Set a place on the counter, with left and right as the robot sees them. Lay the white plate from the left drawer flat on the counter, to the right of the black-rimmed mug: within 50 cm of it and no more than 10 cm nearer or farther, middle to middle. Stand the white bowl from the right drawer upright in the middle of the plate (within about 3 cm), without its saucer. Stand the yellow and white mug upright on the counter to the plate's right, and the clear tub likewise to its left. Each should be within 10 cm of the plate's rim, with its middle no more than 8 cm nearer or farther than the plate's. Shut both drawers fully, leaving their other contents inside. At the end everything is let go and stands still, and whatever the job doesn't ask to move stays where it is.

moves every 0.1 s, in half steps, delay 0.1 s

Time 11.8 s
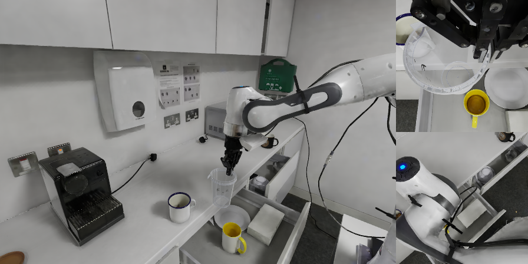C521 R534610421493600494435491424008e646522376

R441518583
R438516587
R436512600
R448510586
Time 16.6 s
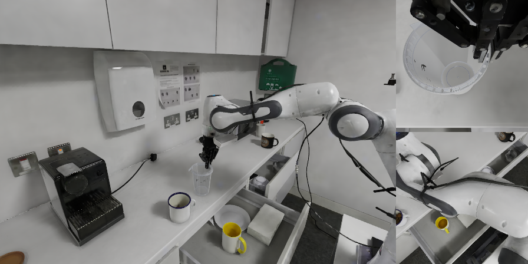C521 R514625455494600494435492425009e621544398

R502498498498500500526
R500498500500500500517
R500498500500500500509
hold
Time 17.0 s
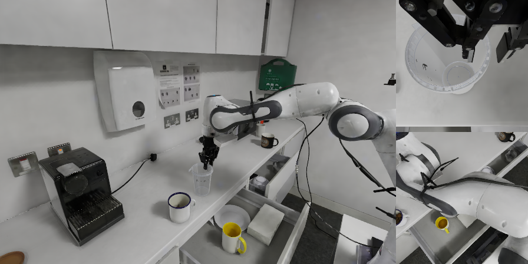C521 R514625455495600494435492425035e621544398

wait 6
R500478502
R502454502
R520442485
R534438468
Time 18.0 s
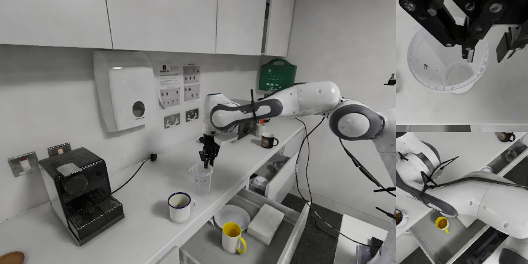C521 R515622455495600494435492425036e622543397

R542448457502500498500
R556476441
R564500428
R571520421502500498500
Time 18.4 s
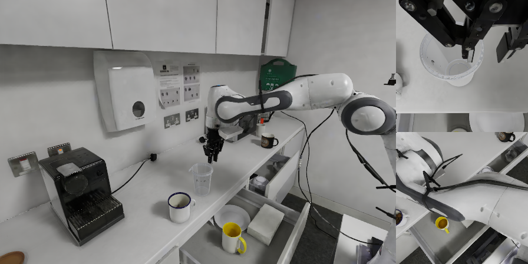C521 R521614450496600494435493424036e627537393

R553522436
R550534440506502501500
R546546442506502503500
R548558440506502503500
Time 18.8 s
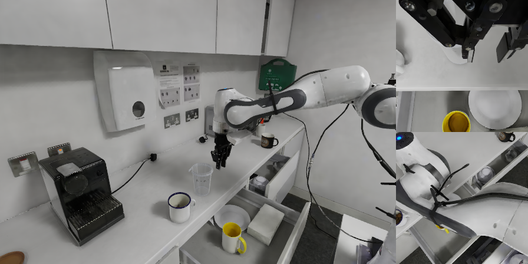C521 R529617441498600495435495424036e634530387

R537548452
R532556460506500503500
R527564465506500503500
R525576465506500503500
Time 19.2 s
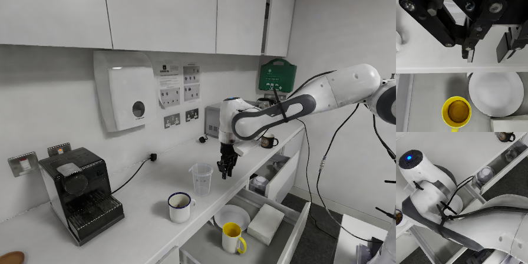C521 R535625434499600495435496424036e638527384

R518560472506500503500
R513564476506500503500
R513566478508500503500
R513576476508500503500
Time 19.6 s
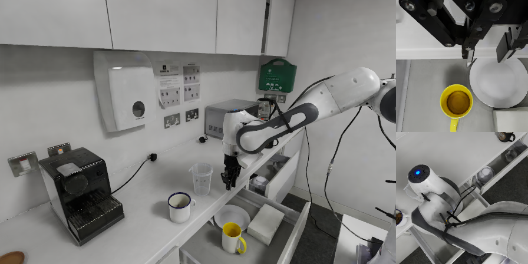C521 R539636430500600495435497424036e638526382

R509562481508500503500
R507566481508500503500
R505572480508500503500
R503580480506500503500
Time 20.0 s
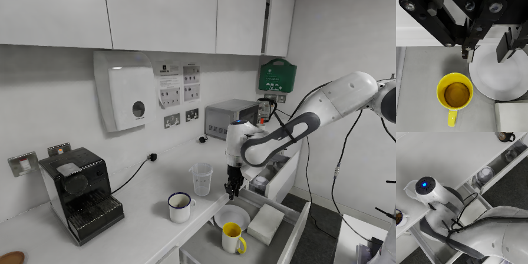C521 R543646426501600497435498424036e638526382

R498570484506500503500
R496566487506500503500
R493558489505500505500
R491552491505500505500
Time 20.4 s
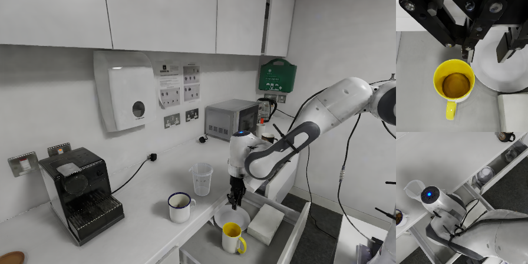C521 R546656423501600498434499424036e636527383

R491546493
R489538494
R486532496
R486528498
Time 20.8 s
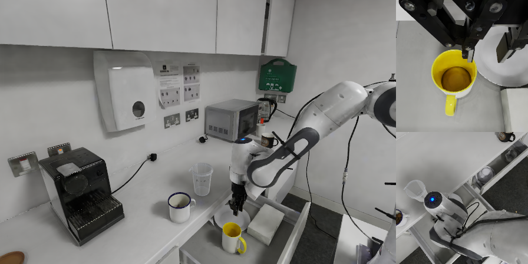C521 R547662421501600498434499425036e635528383

R486526498
R486526498
R486526498
R484522500
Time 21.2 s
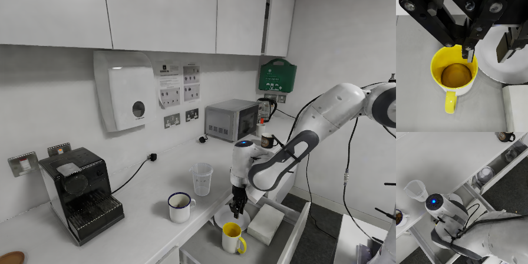C521 R548664421501600498434499425036e634529384

R482518502
R481512504
R481510504
R481508506
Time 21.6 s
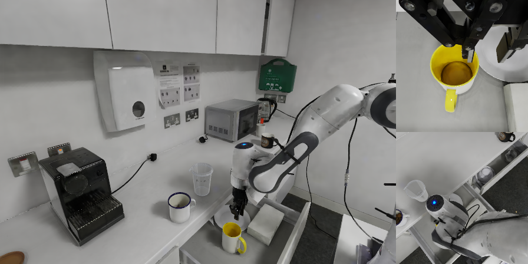C521 R548666420501600498434499425036e633529384

R481508506
R483508504
R490508503
R492504503
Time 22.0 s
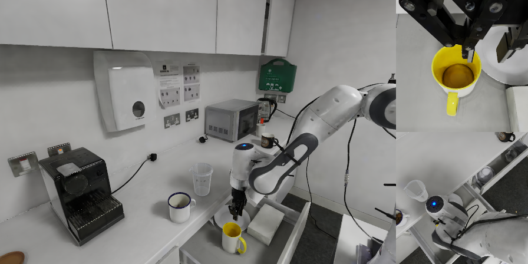C521 R546666420500600500435499424036e633529384

R495500505
R495498505
R495496505
R498498502
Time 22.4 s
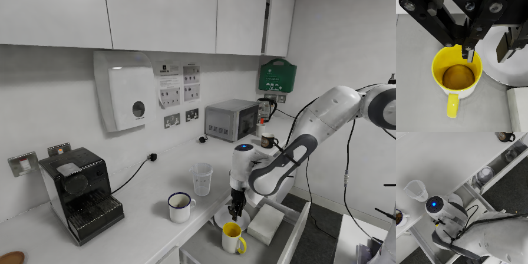C521 R546667421499600500434500424036e632530384

hold
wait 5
R502518500
R502540500
R502564500
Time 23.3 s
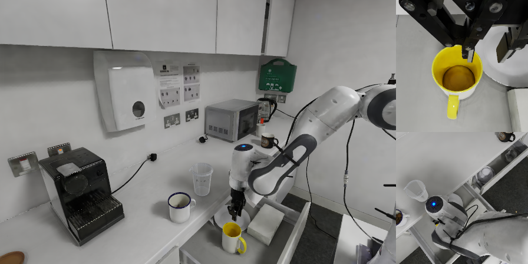C521 R546668421500600500435500424036e631530385

R498582500500500500500
R496580501
R492572501
R490552503
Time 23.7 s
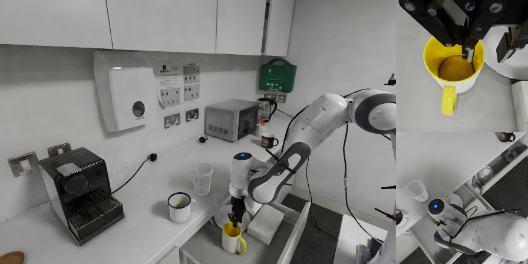C521 R547678420501600499435500424036e627534387

R490534503
R490516503
R492504503
R494498503502500502464
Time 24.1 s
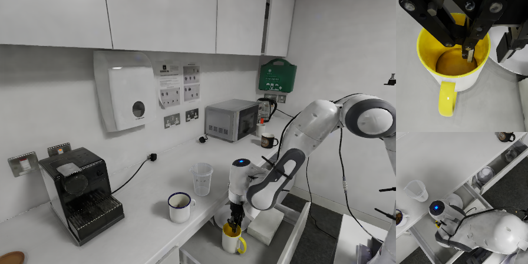C521 R547684420501600499435500424036e623538389

R494498503502500502464
R496498501502500502467
R498500500502500502477
R498500500502500502486
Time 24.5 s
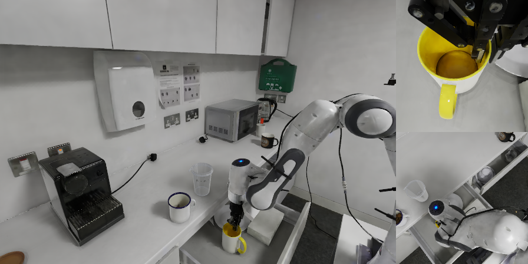C521 R546684421501600500435500424010e623538389

R500500500500500502494
R500500500500502502494
R500500500500502502494
hold
hold
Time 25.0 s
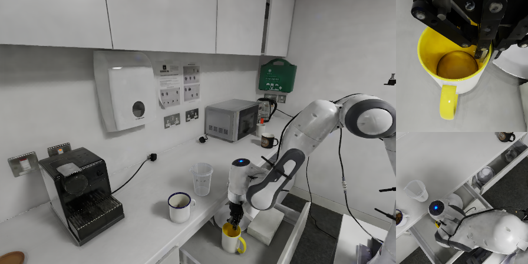C521 R545684421500600500435500424006e623538389

R504502499
R504502499
R504486499
R504468499
R504436499
R504404499
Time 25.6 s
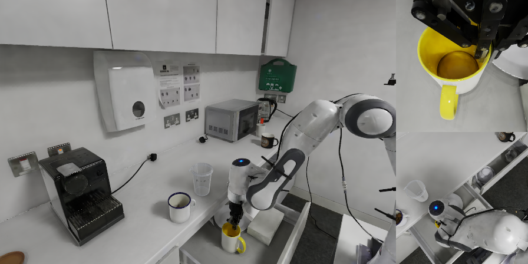C521 R545683421500600500435500424006e623537389

R509400495
R511404493
R513428490
R516452486
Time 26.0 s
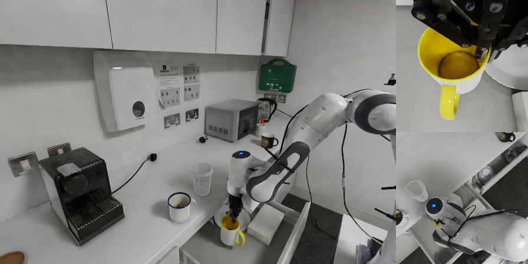C521 R544674422499600502435501424006e627534387

R516468484
R514476484494500497494
R512476487
R507480493
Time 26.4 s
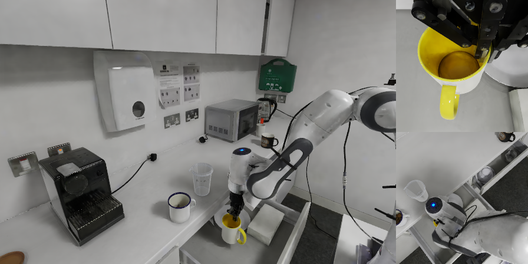C521 R545671421500600501434501425006e629532386

R504486499
R502494500
hold
R498504500
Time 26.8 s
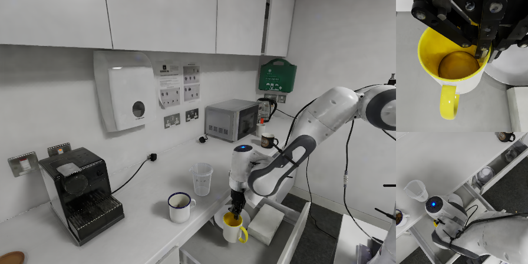C521 R546668421500600500435500424006e631530385

R496504499
R496504501
R496504501
R496504501
R496504501
R496504501
R496504501
R496504501
R496504501
R496504501
R496502501
R494502503
R494500503
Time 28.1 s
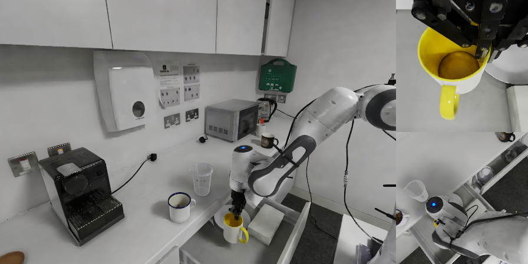C521 R546669420501600500435500424006e631530385

R494500503
R496500503
hold
hold
hold
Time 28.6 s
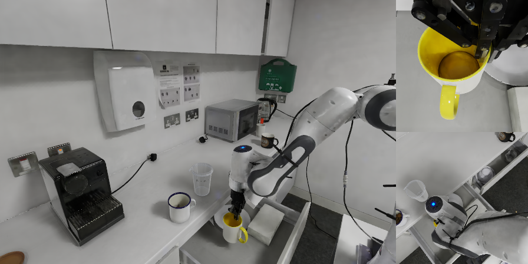C521 R546669421500600500435500424006e631530385

R507480509
R514462516
R530422534
R548384547
R562356553
R570340554
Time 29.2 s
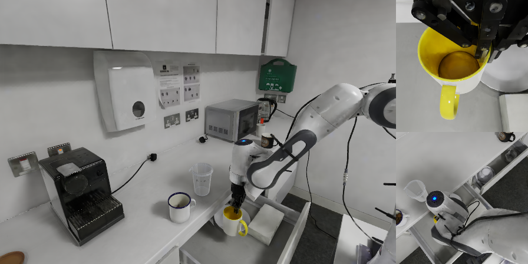C521 R547661426499600500435499424006e635528384

R572340550
R573346546
R569360558
R565372571
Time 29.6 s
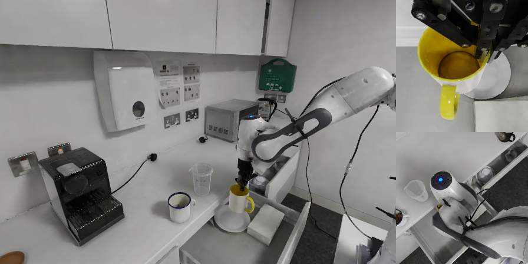C521 R555639436499600501435500424006e647522379

R554404580
R543432584
R533456583
R521474557
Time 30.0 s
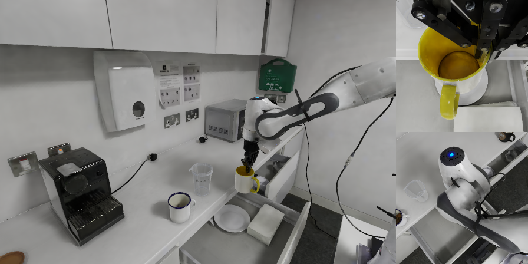C521 R562624449499600501435500424006e652520377

R512488562
R507496571
R507500586
R507500571
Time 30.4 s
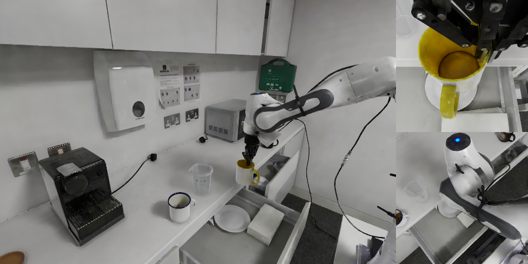C521 R564621459499600502435500424006e651521381

R508502576
R506500579
R506498590
R505498571
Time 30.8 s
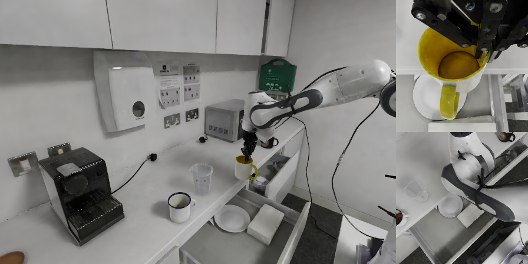C521 R565622470499600501435500424006e647524387

R506498575
R506500579
R506498590
R504498573
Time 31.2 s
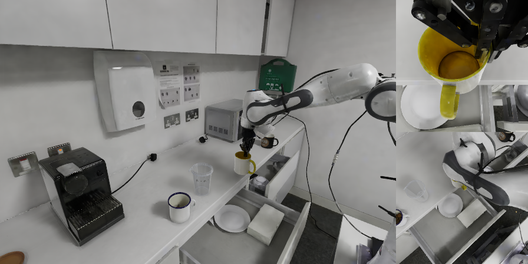C521 R566622482499600501435500424006e644527393

R504500577
R503500581
R506498592
R504500575
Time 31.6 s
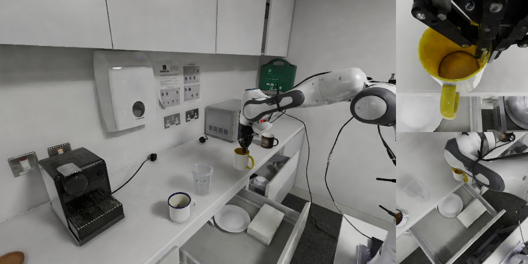C521 R567622493499600501435500424006e641532399

R506500579
R505502583
R504500591
R504500575
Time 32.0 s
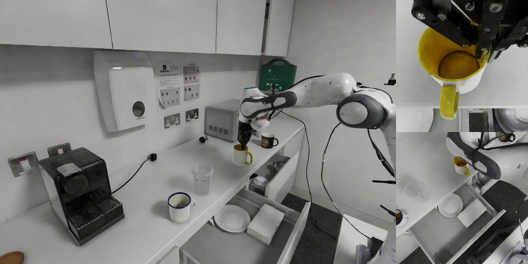C521 R568622505499600501435500424006e638538407

R504518563
R502532549
R501538540
R502536533
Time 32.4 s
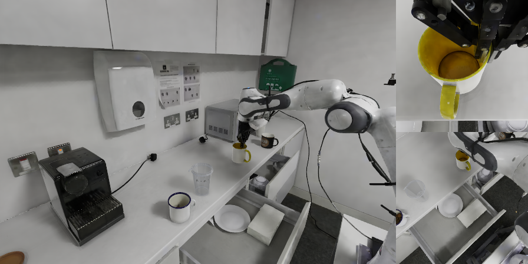C521 R568625514499600501435500424006e635544413

R504530529
R505522525
R506516517
R505514511
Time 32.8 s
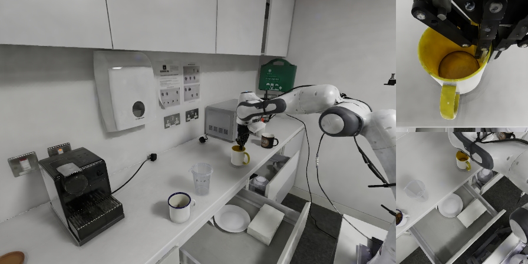C521 R568630517500600500435500424006e634549417

R505514507
R505516505
R505516505
R505512507
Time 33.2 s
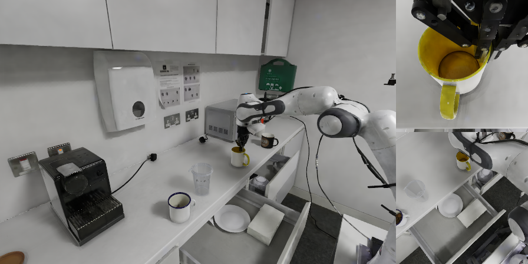C521 R568632518500600500435500424006e633550418

R505506507
R505502507
R505500507
R505500507
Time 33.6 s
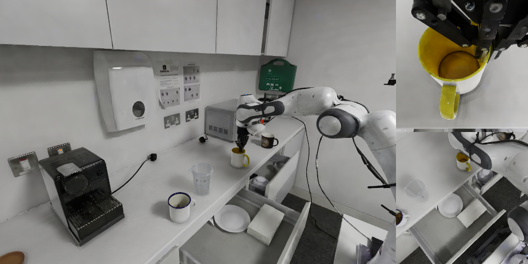C521 R568634518500600499435500424006e633551418

R505500507
R503500504
R503500504
hold
hold
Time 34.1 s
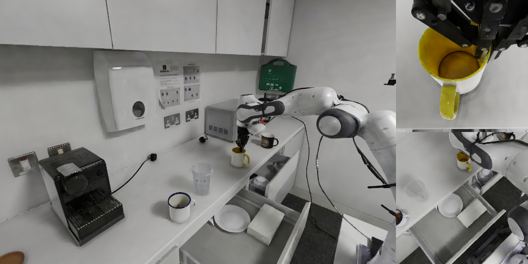C521 R569634519500600500435500424006e633551418

hold
hold
R498500500500500500530
R498500500500500500530
R498500500500500500528
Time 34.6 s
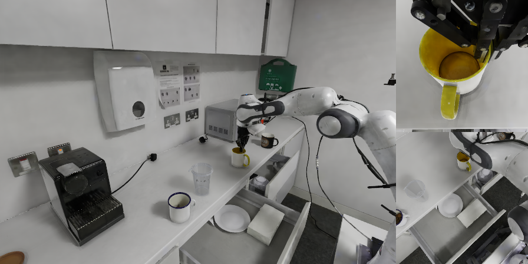C521 R569633519500600500435500424012e633551418

R501504496500500500519
R503508494498500498510
R503508494
R503508494
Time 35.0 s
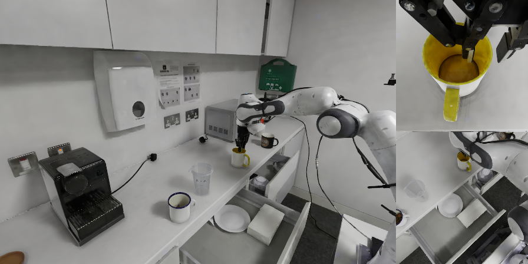C521 R569633519500600500435500424036e633551418

R503506494
R503504496
R501502496
hold
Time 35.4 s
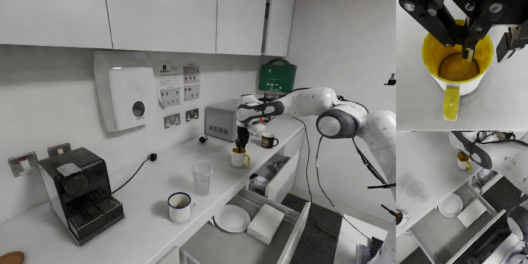C521 R569634519500600500435500424036e633551418

hold
hold
R502478498
R504456501
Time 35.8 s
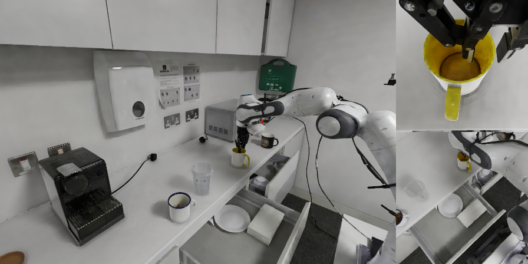C521 R569634519500600499435500424036e633551418

R508434471506496497500
R514420443513494496500
R522438414517492492500
R530462395522490489500
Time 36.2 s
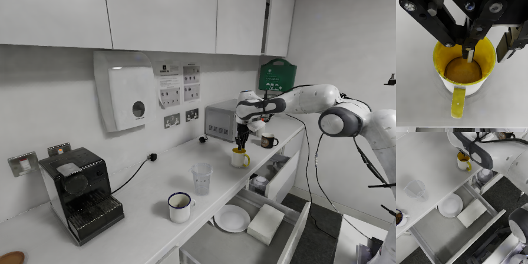C521 R568627516501600501436502423036e634547415

R536488384522492489500
R536500408517496492500
R536508410517496492500
R536508412521494493500
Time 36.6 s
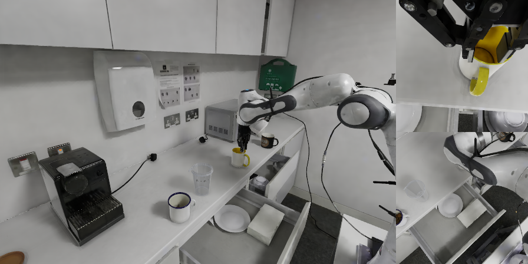C521 R568624503505599509441511420036e637535403

R533510404523492493500
R527504421519494494500
R519506416521494495500
R513508417523492495500
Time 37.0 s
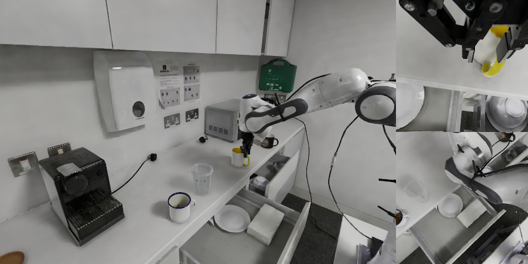C521 R570627491509598517445519419036e641529394

R508514408525492495500
R506508426521494497500
R498510425521492497500
R492514426523490497500
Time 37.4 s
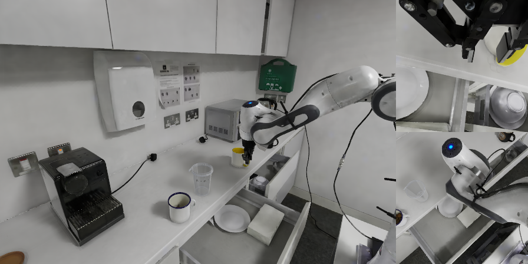C521 R570630480513596526449529419036e644525387

R485520419525488495500
R487514434518492498500
R483516433520492499500
R478516435522490499500
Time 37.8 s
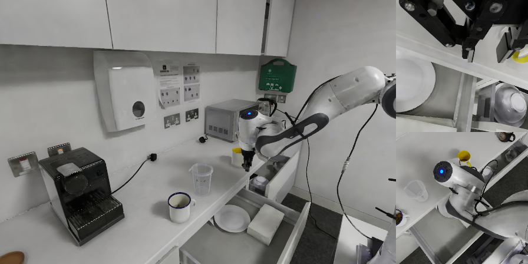C521 R568634470516592535454538419036e645524383

R474522426525488497500
R478516439518490498500
R476516436518490498500
R474518436520490499500
